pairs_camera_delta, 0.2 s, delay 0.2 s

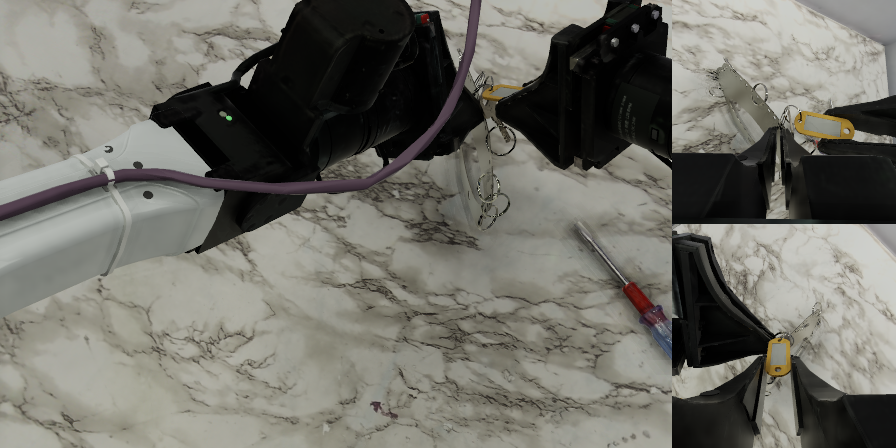R 139 -95 660, -64 -42 65, 75 -52 41, 20. L 100 -92 697, 65 -37 66, 74 10 -67, 2. Camera 755, 0 -38 -92

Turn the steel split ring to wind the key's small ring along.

R: position x=-5 y=+4 z=-5 rotation rx=-1.1 ry=-0.3 rz=+0.6 grip=-20 | L: position x=-9 y=-9 z=+8 rotation rx=+0.4 ry=-1.5 rz=-0.9 grip=-2
